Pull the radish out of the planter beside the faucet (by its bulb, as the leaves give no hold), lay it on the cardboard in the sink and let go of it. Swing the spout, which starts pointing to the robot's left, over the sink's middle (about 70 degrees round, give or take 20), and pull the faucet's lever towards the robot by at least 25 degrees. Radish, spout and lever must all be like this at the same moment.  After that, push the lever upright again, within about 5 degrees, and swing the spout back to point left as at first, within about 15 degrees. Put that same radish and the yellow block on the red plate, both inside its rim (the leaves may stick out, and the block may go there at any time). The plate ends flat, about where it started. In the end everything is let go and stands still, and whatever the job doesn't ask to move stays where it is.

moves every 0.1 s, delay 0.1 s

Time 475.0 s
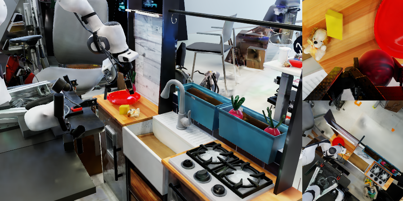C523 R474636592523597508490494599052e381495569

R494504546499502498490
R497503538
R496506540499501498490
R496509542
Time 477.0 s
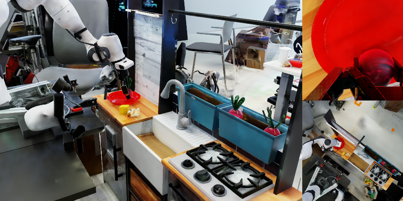C523 R469654616524597506496495600052e374517578

R504506512
R503505512
R503504511501499499520
R503504510501499499520
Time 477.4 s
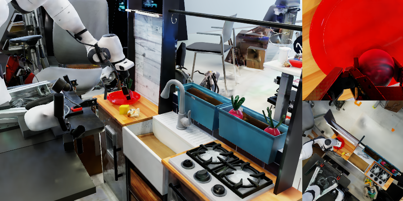C523 R469655616524597506496495600052e374518578

R503504508501499499520
R503503505500499500513
R503502502500499499505
R502501501
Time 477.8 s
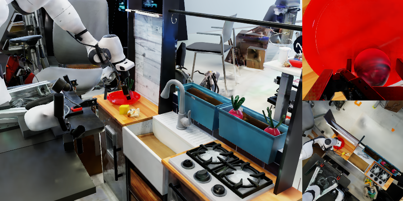C523 R470655618525597507495494600072e375520578

hold
hold
hold
hold
hold
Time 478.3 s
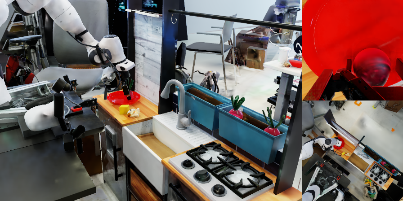C523 R470656619525597507495494600072e375520578

hold
hold
R499499498
R499499498
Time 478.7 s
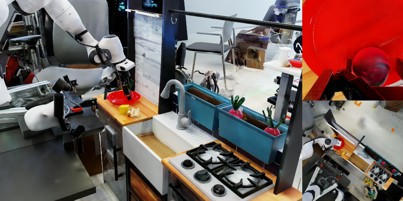C523 R470656619525596507495494600072e375520578

R499499498
R499499498
R499499498
R499499498
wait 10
R496484499
R492469498
R486448496
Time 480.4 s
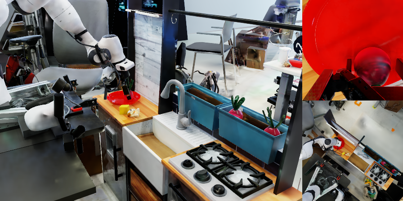C523 R470654618526596507495494600072e374518578

R481432495
R476431479
R472436464498499503500
R474459450497498504490
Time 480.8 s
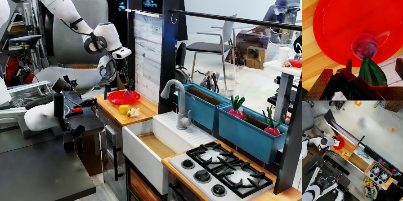C523 R467637617528596507496494600072e368505577

R479479444497497504490
R484493444498497503492
R490498459499498502500
R493501463500498502494
